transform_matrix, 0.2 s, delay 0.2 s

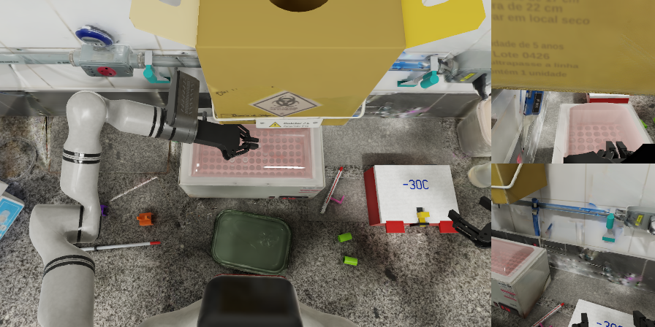R 235 -422 264, 75 30 -59, 38 -93 2, 62. L 384 -9 217, -1 -87 -49, -100 1 1, 6. Camera 149 5 845, 29 0 -96, 1 -100 0
right matrix: 0.537 0.379 0.754 0.235 0.237 -0.925 0.297 -0.422 0.810 0.020 -0.586 0.264; gripper: 0.062
left matrix: 0.001 -1.000 -0.010 0.384 -0.487 0.008 -0.873 -0.009 0.873 0.005 -0.487 0.217; gripper: 0.006

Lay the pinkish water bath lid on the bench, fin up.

left matrix: -0.005 -1.000 -0.009 0.384 -0.486 0.010 -0.874 -0.010 0.874 0.000 -0.486 0.252; gripper: 0.000
